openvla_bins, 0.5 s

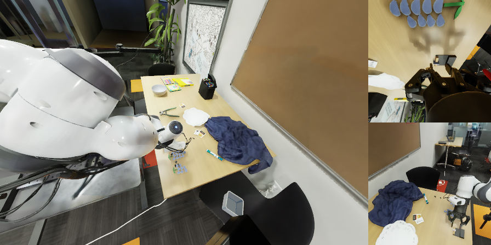R -121 120 851, -24 28 93, -95 15 -29, 48. Camera 754, 10 -68 -73

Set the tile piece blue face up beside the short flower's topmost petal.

127 133 134 128 128 128 140
